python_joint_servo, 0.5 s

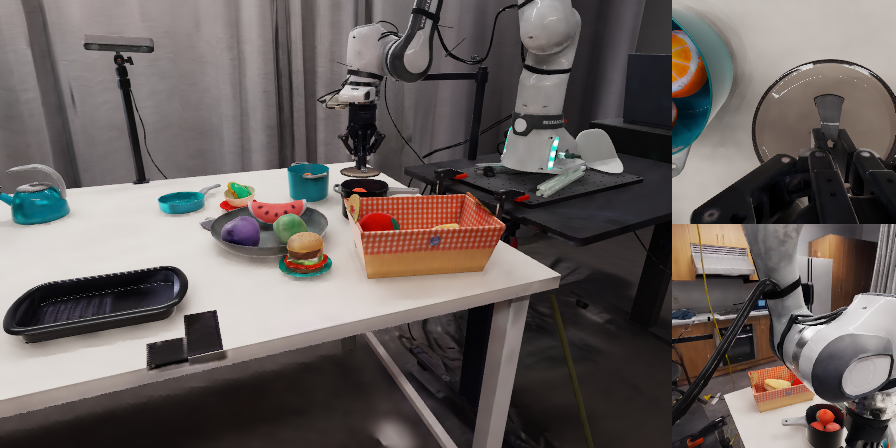R joints -62 19 26 -146 -23 163 -99, 385 -226 88, 2 2 -100, -99 11 -2, 12. Camera 990 777 392, -43 -82 -38, -88 47 0
arm.servo_j([-1.078, 0.337, 0.457, -2.553, -0.398, 2.846, -1.728])
arm.gripper.move(0.012)

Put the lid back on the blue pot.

arm.servo_j([-1.031, 0.432, 0.514, -2.182, -0.357, 2.535, -1.740])
arm.gripper.move(0.000)
